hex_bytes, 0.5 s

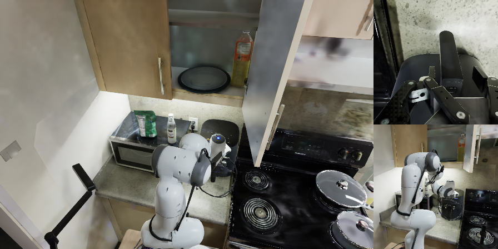R 175 1081 930, 4 96 27, -98 -1 20, 60. Camera 1236, 0 62 79, 100 0 0

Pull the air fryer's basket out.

7F67F687E7F68067ECD2B
